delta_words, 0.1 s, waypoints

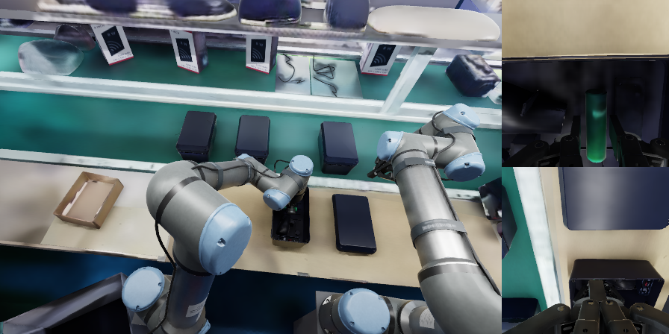R 424 743 490, -37 93 3, -10 0 -100, 0. L 177 998 489, 0 100 0, 11 0 99, 28. Camera 1022, 1 82 57, 100 -2 0

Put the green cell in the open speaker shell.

R right 0 tipaway 0 L up 24 ccw 1 open 1
